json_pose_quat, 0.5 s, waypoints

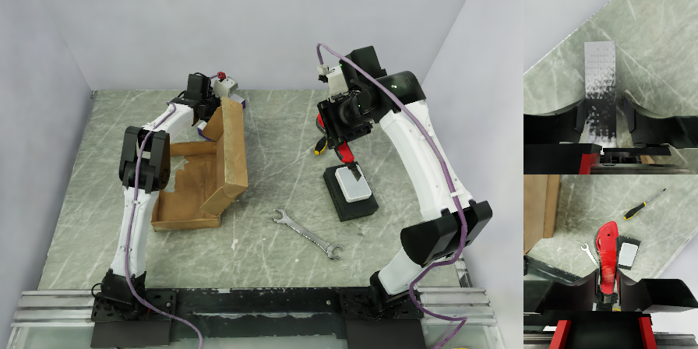R 313 -185 288, 43 21 -88, 45 -89 0, 34. L 602 114 19, 58 -47 -67, -63 -77 0, 70. Camera -189 2 958, 52 -1 -85, -1 -100 1
{"right": {"position": [0.313, -0.185, 0.288], "rotation": [0.055, -0.943, -0.223, -0.239], "gripper": 0.034}, "left": {"position": [0.602, 0.114, 0.019], "rotation": [0.138, 0.860, -0.306, 0.385], "gripper": 0.070}}

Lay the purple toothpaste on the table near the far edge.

{"right": {"gripper": 0.000}, "left": {"position": [0.607, 0.119, 0.032], "rotation": [0.135, 0.861, -0.304, 0.386]}}
